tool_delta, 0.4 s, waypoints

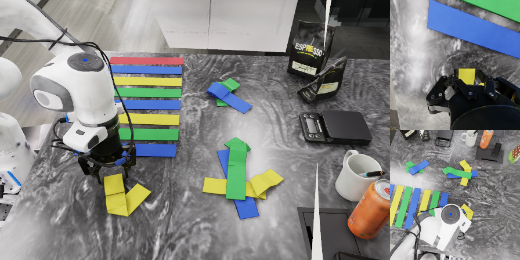R -210 702 537, 2 100 -7, 96 0 27, 66. Camera 711, 1 70 72, 100 -1 0

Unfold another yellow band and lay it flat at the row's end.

R499500500500500499457
